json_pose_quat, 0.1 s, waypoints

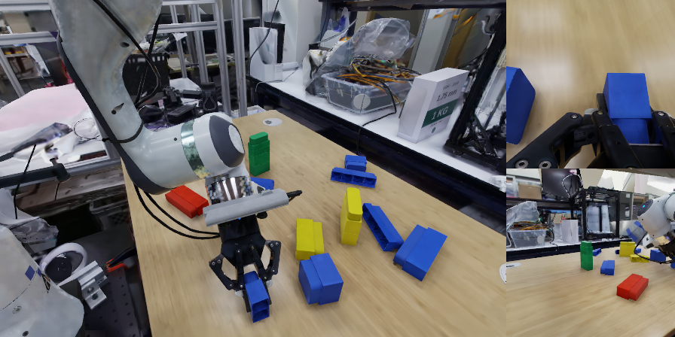R 337 -191 34, -19 -68 -71, -96 27 0, 32. Camera 214 -398 474, 44 71 -55, 83 -55 -4
{"arm": {"position": [0.337, -0.191, 0.034], "rotation": [0.305, 0.559, -0.735, 0.232], "gripper": 0.032}}

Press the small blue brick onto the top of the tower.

{"arm": {"position": [0.335, -0.191, 0.034], "rotation": [0.307, 0.559, -0.735, 0.232], "gripper": 0.001}}
